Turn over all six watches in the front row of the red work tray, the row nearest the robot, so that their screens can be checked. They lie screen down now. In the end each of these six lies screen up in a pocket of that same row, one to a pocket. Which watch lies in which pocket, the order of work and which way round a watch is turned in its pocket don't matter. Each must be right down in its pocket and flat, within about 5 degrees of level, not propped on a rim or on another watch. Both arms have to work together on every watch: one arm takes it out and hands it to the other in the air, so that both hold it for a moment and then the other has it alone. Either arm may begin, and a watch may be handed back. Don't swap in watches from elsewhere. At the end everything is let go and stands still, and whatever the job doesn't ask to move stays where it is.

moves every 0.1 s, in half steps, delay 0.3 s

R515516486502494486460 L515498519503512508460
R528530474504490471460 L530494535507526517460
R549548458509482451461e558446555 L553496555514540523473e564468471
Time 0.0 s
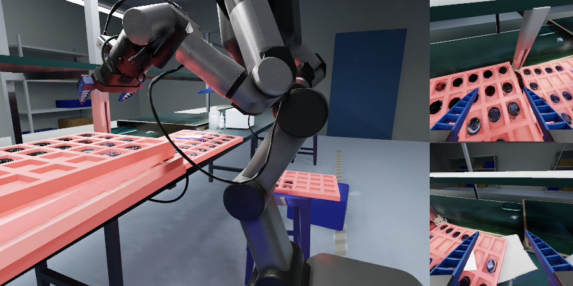C512 R483506577405528513514501599102e593490518 L422509430437559550562499579102e523499390

R561562444509476439480e555442574 L568494571517550532492e563460463
R570572434510472429492 L583500578517558534500
R570572434510472426500 L587496586520562537500
R564572434510470429500 L587492592523566540500
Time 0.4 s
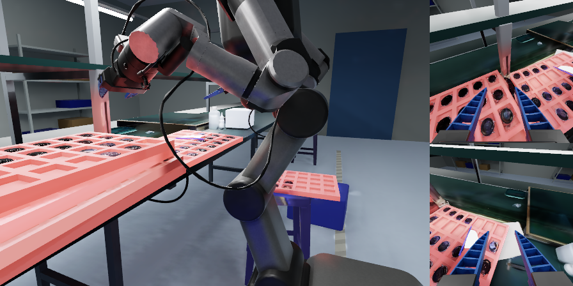C512 R490514571415552507505495600053e600484526 L430506440443544569579507561062e531496388

R559572437510468431500 L586490596523568540500e453510487
R552568442509470436500e421452666 L581488592522564538500e435510482
R544564448508472440500e385408697 L583490588519564536500
R547562469510474447500 L574490580517558534500
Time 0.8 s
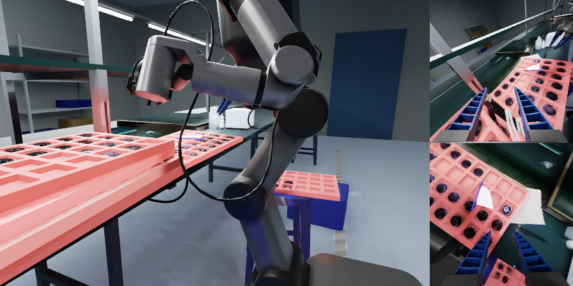C512 R507531559455589499482492598049e598477546 L449504459474518595594529520061e532495387

R534554483509478457500 L565488572516552533500
R514538491506488478500 L553490558514542526500e425504500
R501524501504494496500 L544492550511534521500e429496492
R503514497e484476518 L530500532505524512500
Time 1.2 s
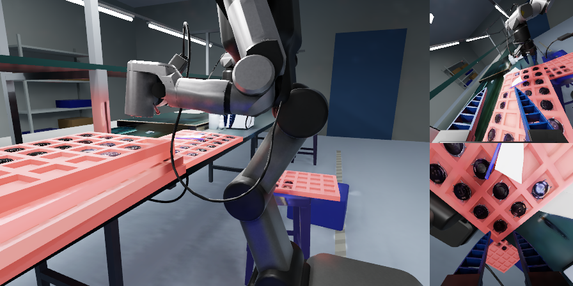C512 R516545548495600499465499594049e578466575 L465502476515503599583554485061e518499387

R504506498e480464522 L518496522503514508500
R500500508 L506500508502506504500e480492490
L503500503e486492485
hold
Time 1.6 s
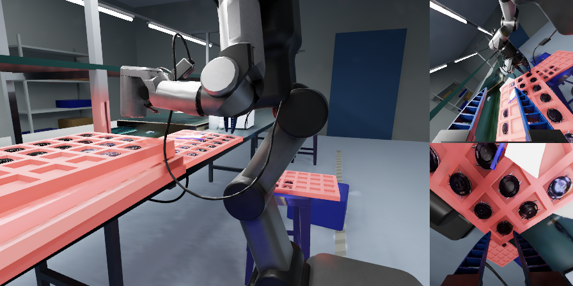C512 R518549547500600500461500592049e569463580 L473501485536500593570566473061e506499388

hold
hold
hold
R499508501501498501500
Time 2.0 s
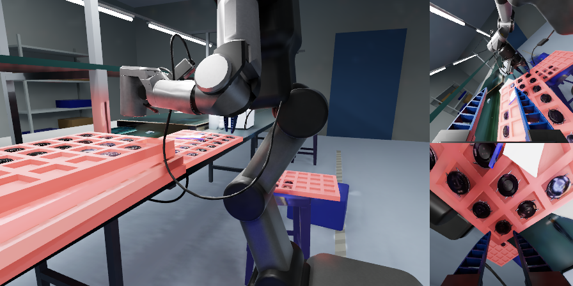C512 R518549548500600501461500592049e567461582 L474501486538500593569567472061e504498387

R500516503503496503500
R503516500501494501500e489488509
R506518500500494500500e485482511
R499516507503494503500
R500518503
R501520499
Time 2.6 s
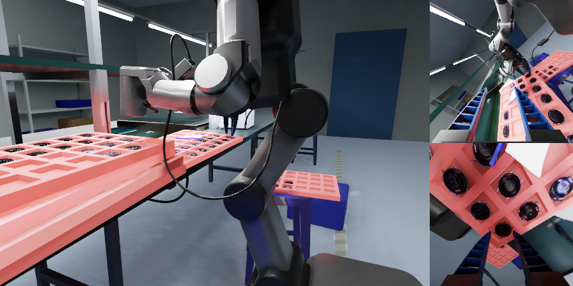C512 R517552548499600502458498591049e567460582 L474501486538500593569567472061e504498387

R504522498e487500502
R504512498e483490507
R500502503
hold
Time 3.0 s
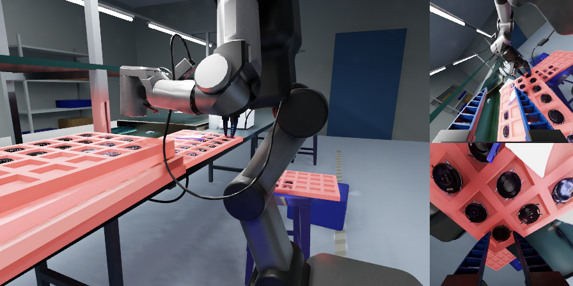C512 R517556549497600502457497590049e566460582 L474501486538500593569567472061e504498387

hold
hold
R500500500500500500482
R500500500500500500482
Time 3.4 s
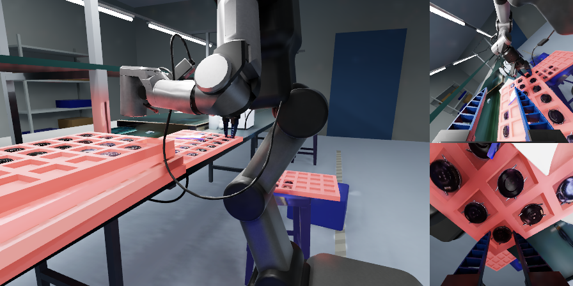C512 R517557549498600503456497590049e564459583 L474501486538500593569567472061e504498387

R500500500500500500488 Le485486478
R500500500500500500489 Le480482471
R496474496494500500489e492464515 L503504497
R494450492487500502490e496438523
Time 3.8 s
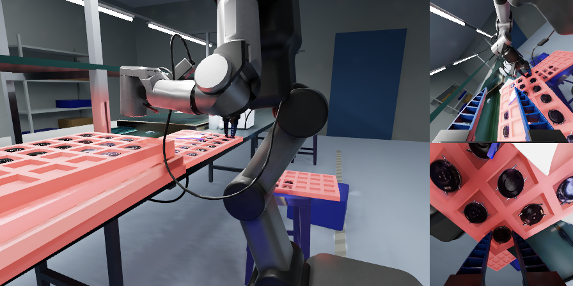C512 R517557549498600503456497590044e564458583 L474501486537500593569567472061e503498387

R472420477467502513490
R460402458444504517490 Le483484477
R444398452436508520490 Le482482475
R430402440432512522490
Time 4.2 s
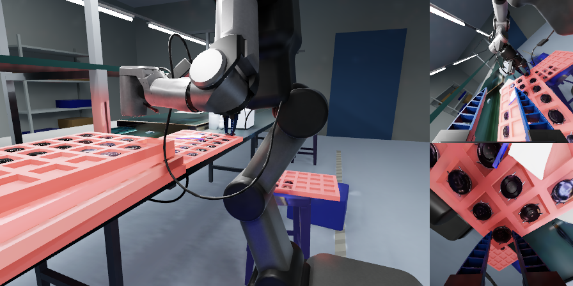C512 R516549545496600492457506590044e564450586 L474501486538500593569567472061e502496384

R418404424425512524490 L502500507
R406402410418512526490 L504500514
R404408403415514526490e512620484 L510500522
R411420407420512523490e505648470 L513498528e489498501
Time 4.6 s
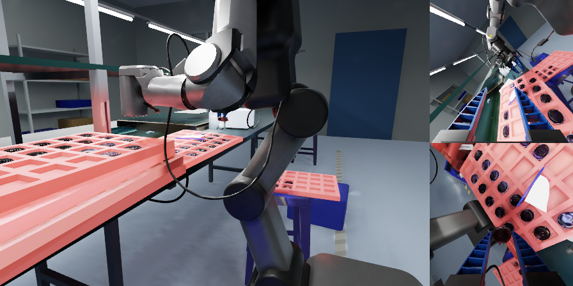C512 R506530531484584448457541580043e568435587 L474501486538500593569567472061e500495382

R431436419433508518490 L513498530e489498501
R438442425440508516490 L514500529
R450452439450506514490 L514500529
R463460448460504512490 L514498529
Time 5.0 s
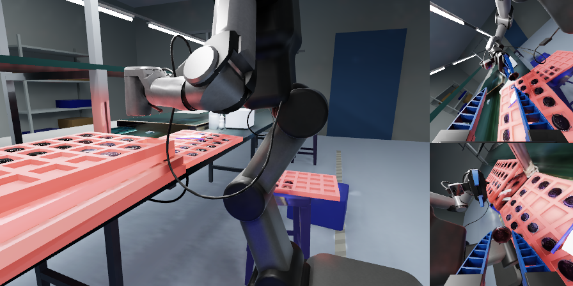C512 R489512512468539413452572550043e569455583 L476501490538500593569567472061e500496383

R477470466474502508490 L511498523
R487480478485502505490 L510498519
R494490492493500502490 L506500514
L505498510
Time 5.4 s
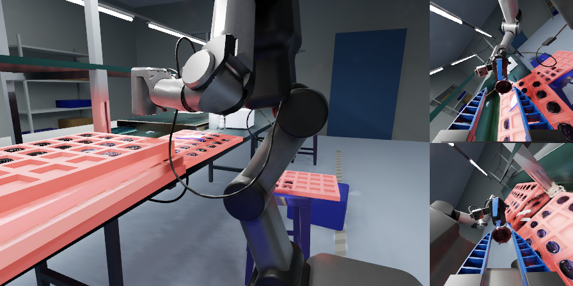C512 R480502500463505407447580526043e566473575 L478501496538500593569567472061e499497386

L503500505
hold
hold
hold
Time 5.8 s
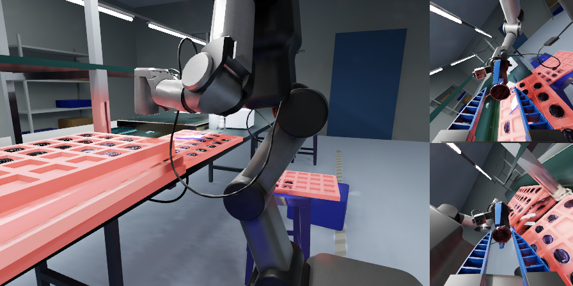C512 R478501498462500407446581522043e565476573 L479501499538500593569567472061e499498387

hold
hold
L499500499500500500471
L497498497500500500471
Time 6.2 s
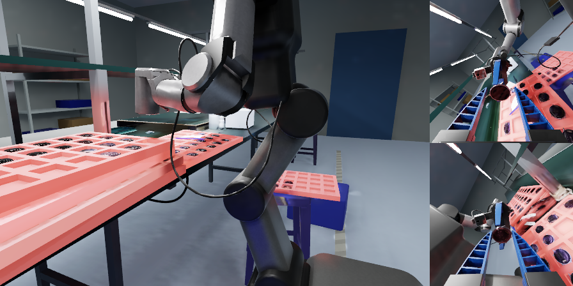C512 R478501498462500407446581522043e565476573 L479501499538500593569567472061e499498387

L497500497500500500484
L497502497500500500489
L497502497500500500489
L497502497500500500489
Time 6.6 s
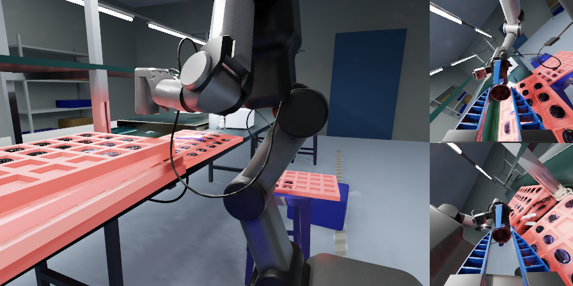C512 R478500498463500407446581522043e565476573 L479501499538500593569567472044e498497387

hold
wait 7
R499500501500502500517
R500500503500502500517
R506502514503500505511 L492512482492500503490
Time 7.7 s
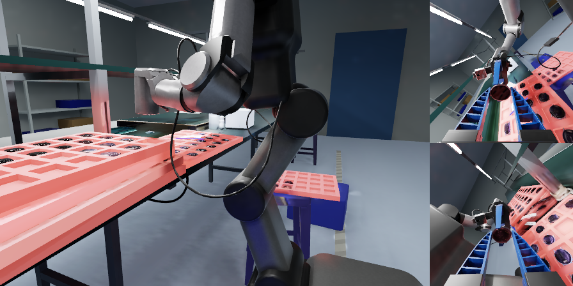C512 R478500498463500407446581522043e565476573 L479501499538499592569567472044e498497386

R511502523505500510500 L490522467486500506490
R515504537506502514500 L487540445464500516490
R518504546508502518500 L486558431445500526490
R517504544508502515500 L484566422435502533490
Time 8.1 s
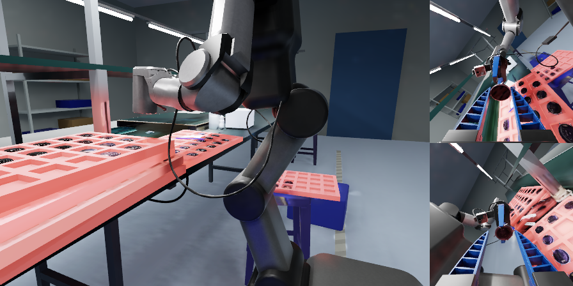C512 R479500499463500407443579523059e565476573 L478502496538503592568567470044e497495384

R516504542506502514500 L487576416428502535490
R513504530505500510500 L488580417427504536490e448440472
R508506521503502505500 L490582421428506535490e446464500
R502502510 L491578433432506533490
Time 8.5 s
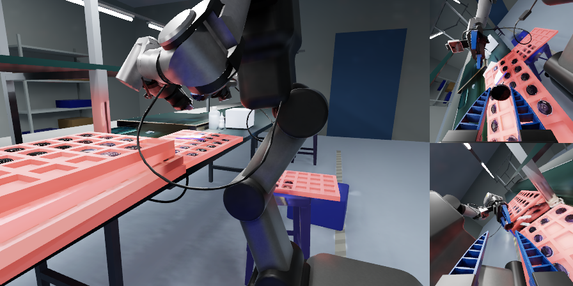C512 R483500508463500407434570526059e568474573 L475516481533548581557559442044e489483372

R502502504 L492578437434504532490
L496574453442504529490
L501570466448506525490e425502578
L502560480459504519490e409472577
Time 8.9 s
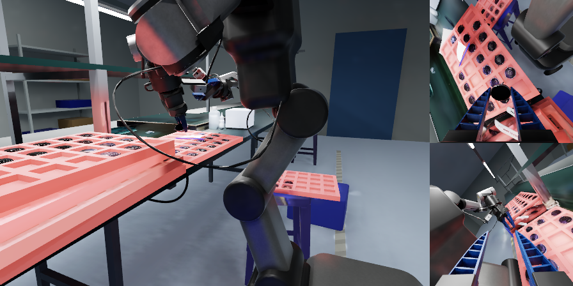C512 R484501511462500407431567528059e570474574 L471534464516589542545531416044e477476372

L493552481466506517490
L495536490481504510490
L500522497495504503490
L500512500e485480505
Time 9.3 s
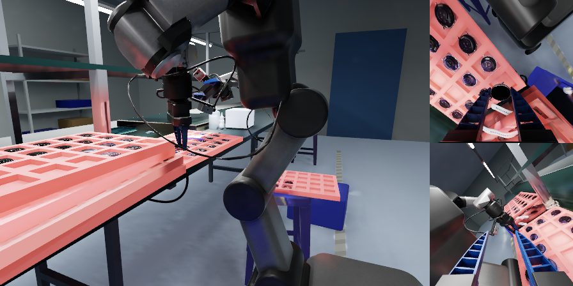C512 R484501511462500408431567528059e570473574 L471548457501600508541507409044e464476386

Re495492506 L501504499e483480504
Re495492506 L496500496
hold
hold
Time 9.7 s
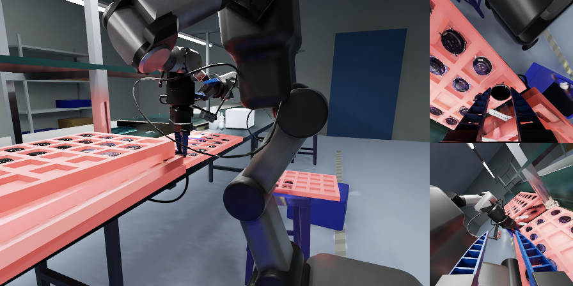C512 R484501511462500408431567528059e570473574 L471552456498600503540503408044e459473392

hold
hold
hold
hold
